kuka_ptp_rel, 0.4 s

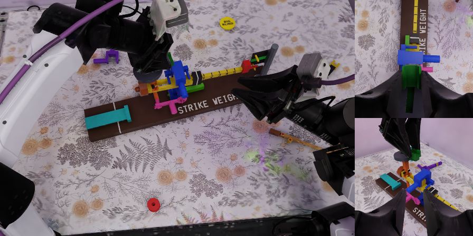R joints 13 52 22 43 -42 10, 266 -124 265, 56 81 17, 83 -56 0, 26. L joints -29 104 103 -50 35 36, 359 18 242, 19 -77 -61, -97 -23 -2, 24. Camera -47 19 813, 42 -2 -91, -7 -100 -1

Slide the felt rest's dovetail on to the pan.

R: GRIP(25.8)
L: PTP_REL {A1 0.22, A2 0.09, A3 0.03, A4 0.09, A5 0.24, A6 0.09}
L: GRIP(0.0)
